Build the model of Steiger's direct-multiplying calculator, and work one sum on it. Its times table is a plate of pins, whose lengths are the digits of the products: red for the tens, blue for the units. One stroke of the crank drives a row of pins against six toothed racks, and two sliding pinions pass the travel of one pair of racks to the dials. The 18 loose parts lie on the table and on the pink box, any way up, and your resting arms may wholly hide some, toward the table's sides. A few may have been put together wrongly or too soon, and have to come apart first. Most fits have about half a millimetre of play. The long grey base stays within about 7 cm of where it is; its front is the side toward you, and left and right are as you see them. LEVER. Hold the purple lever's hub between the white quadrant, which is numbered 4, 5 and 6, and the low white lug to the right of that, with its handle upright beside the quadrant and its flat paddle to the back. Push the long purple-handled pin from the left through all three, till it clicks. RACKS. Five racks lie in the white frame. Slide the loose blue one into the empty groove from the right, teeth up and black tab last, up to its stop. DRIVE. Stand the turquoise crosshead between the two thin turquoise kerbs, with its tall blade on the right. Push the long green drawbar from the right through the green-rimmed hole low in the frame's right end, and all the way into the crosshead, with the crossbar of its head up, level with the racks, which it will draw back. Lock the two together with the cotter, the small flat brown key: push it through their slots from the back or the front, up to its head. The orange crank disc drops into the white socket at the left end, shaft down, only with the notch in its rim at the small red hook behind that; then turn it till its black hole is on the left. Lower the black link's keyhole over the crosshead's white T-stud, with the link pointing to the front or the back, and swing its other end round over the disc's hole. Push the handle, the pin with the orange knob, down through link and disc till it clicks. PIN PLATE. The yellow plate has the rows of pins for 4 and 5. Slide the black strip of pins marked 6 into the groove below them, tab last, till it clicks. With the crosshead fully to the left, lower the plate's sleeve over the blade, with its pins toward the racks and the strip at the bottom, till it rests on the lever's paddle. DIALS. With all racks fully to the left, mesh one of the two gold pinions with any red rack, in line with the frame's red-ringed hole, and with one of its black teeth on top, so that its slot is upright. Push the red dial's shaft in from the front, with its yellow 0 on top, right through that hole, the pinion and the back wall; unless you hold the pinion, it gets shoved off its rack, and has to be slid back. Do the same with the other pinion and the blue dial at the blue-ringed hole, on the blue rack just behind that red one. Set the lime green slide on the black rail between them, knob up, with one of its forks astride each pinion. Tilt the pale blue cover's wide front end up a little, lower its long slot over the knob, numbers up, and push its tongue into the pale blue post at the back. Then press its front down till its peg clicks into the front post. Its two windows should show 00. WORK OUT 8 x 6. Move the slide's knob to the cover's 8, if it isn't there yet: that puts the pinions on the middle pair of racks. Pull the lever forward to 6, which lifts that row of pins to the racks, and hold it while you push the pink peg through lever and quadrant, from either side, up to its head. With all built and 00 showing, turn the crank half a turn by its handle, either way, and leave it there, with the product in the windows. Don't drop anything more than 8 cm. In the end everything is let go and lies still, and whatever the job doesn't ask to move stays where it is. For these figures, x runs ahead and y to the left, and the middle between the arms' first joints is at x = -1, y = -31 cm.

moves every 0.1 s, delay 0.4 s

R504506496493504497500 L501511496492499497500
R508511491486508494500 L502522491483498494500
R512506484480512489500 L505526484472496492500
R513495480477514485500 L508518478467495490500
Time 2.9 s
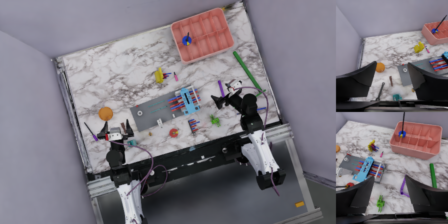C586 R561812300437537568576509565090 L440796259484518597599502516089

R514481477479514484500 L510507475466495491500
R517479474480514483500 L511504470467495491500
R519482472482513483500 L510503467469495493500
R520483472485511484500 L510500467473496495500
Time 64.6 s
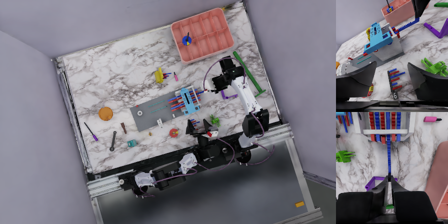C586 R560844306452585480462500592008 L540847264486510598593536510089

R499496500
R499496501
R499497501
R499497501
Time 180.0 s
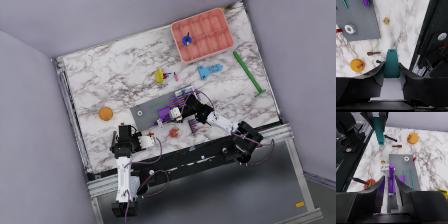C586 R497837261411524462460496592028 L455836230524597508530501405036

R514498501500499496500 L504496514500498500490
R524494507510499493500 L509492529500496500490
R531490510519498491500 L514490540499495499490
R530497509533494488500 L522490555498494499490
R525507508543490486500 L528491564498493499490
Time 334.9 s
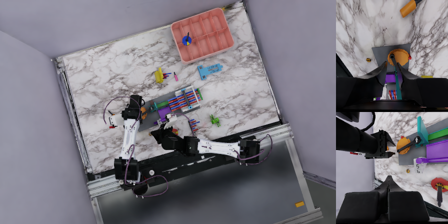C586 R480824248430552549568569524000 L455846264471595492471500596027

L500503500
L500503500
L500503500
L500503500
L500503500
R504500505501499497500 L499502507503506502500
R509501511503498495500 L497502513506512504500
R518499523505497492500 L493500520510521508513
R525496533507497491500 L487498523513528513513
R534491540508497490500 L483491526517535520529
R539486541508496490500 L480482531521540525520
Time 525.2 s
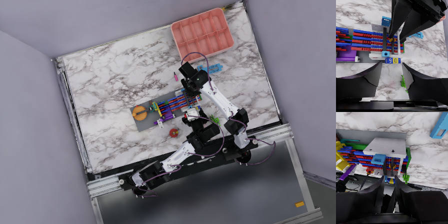C586 R530836294486599495591515539029 L535837276481547586588470536057

L500506499
R500502501 L500506499
L501505500
L501505500
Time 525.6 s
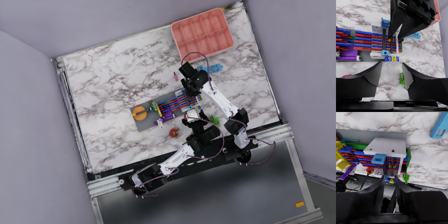C586 R530836294485599495591515539029 L535833274483547587588469535057

L501505500
L500505500
L500505500
L500505500
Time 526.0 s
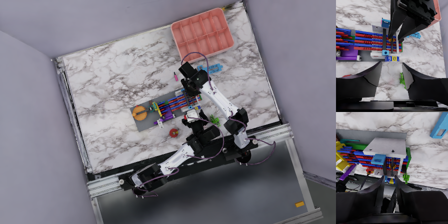C586 R530836294486599494591515539029 L535833274483547586588469535057

L495500496498501502500
L491496491498501503500
L479487488496502504500
L469477487494502505500
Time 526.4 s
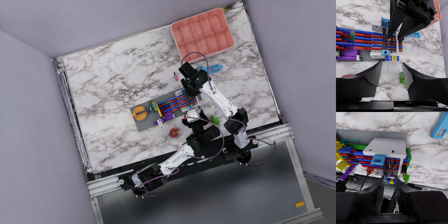C586 R530836294486599494591515539029 L536834274483548586588469535057

L452472496492504505500
L440473508490505506500
R501499499 L426484517488504508500
R502499498499501499500 L423493519486505510500
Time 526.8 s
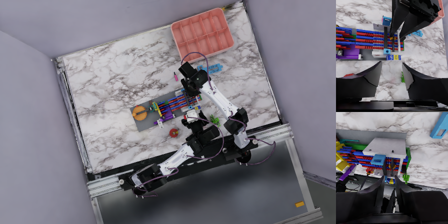C586 R530836294486599494591515539029 L534834272483550585589471535057

R497493494 L431499511487507509500
R493487490498500500500 L438499506488508508500
R478477485501494509517 L445497501490508506500
R464471479503488516517 L450494500492508505500
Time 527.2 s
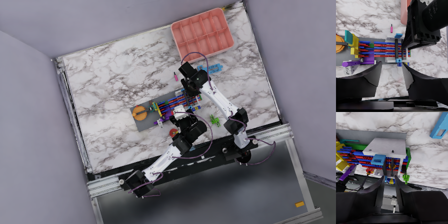C586 R530836294486599494591515539029 L513824277481556581590476537057

R456472474508477528527 L456494497494507504500
R450468474513469541515 L460496496495507504500
R458467473517464548511 L467497495496506503500
R464467474520462550500 L472497495497505503500
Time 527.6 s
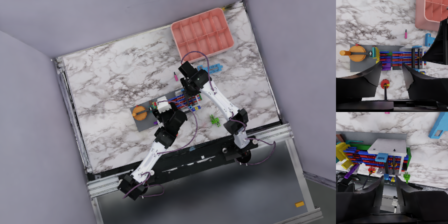C586 R528833294484599496591516539039 L496823280480563575591483538057

R468472472523461549500 L479498496498503502500
R472476469525460547500 L483498496
R478477465527460547500 L489499496
R481475461529460547500 L493500496
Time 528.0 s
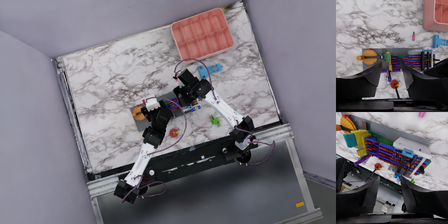C586 R520828285459591495572536559060 L484821280481566573592487536057

R487475458532461547500 L496500497
R491475455534461547500 L496500497
R495482455536463546500 L496500498
R497488455537464546500 L496500498
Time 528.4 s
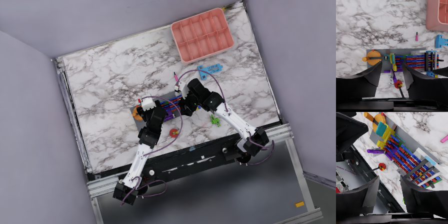C586 R518826276431571491535544583060 L479820279481566572593488535057

R499505459534468541500 L496499498
R501519463531472536500 L498498500
R500530473523480526500 L499498501
R499535481516487518500 L500498502
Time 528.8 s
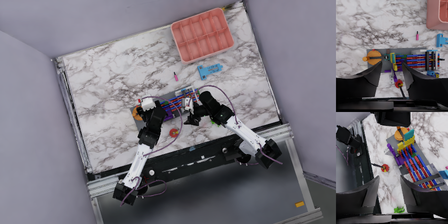C586 R519826263413546482495527596060 L479821279482567572593488535057

R498533488510491512500 L501499502
R500532489507494509500 L501499502
R497523486505494508500 L501499502
R493517484504495507500 L501499502
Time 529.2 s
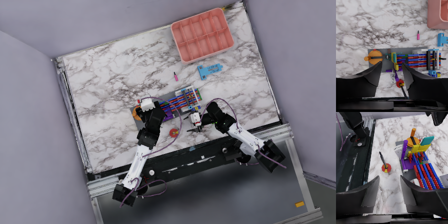C586 R522839254408529472472503596060 L478821278482567572593489534057

R491508482503494506500 L501499502
R491504483502495504500
R496501487502496504500 L501499502
R499500490501497503500
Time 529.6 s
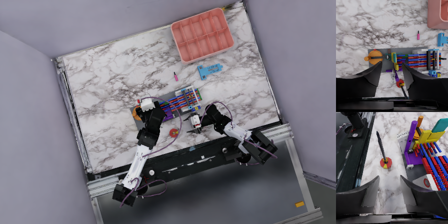C586 R522851252409529470470503595060 L478821278482567572593489534057

R501500493501498503500
R502500492501498502500
R502500492501498502500
R502501492
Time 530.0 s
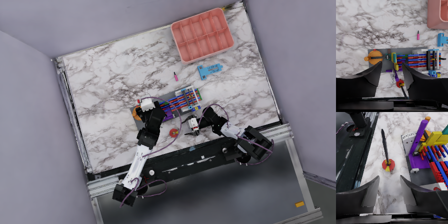C586 R520852249409527468467501594060 L478821278482567572593489534057

R502500493
R501499495
R500499497
R500499498
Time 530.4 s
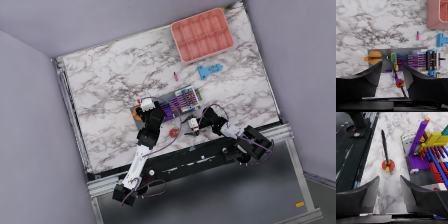C586 R520852249409527468467501594060 L478820278482566573593489534057

hold
hold
hold
hold
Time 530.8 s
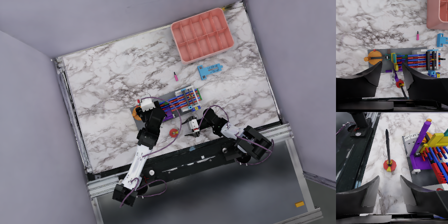C586 R520852248409526467466500594060 L478820278482566573593489534057

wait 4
R496500500500500500493
R491499501501502501493
R483501499501502501488
R477502500501504502493
R474504501501504502495
R471501504502505503500
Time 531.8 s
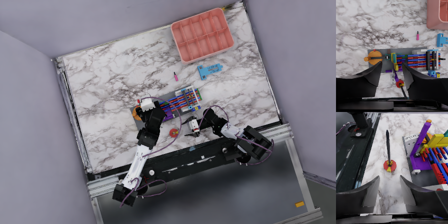C586 R520852247409526467466500594057 L478820278482566573593489534057

R470497507504505504500
R471494508504505504500
R476494509504504504500
R481495508504504503500
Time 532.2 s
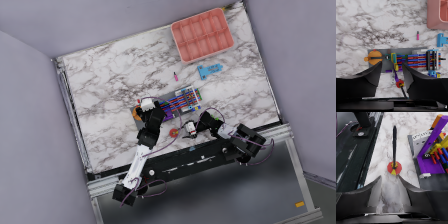C586 R517856242411527464463504593048 L478821279482566572593489534057

R485495510503504503500
R487494510503504503500
R488493511503504503500
R488493512504504503500
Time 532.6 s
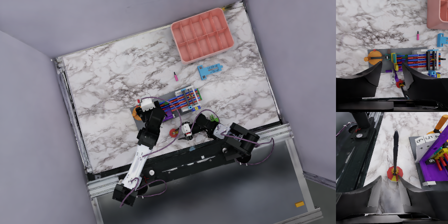C586 R511857241411526464463504593048 L478821279482567572593489534057

R489493511504504503500
R489493511504504503500
R491494509503503503500
R494496506502502502500
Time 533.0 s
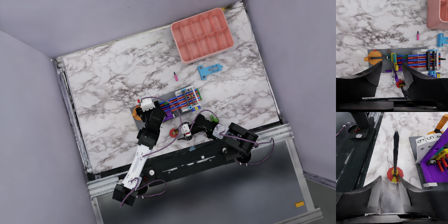C586 R511858240411526464463504593048 L478821279482567572593489534057

R497499503
hold
hold
hold
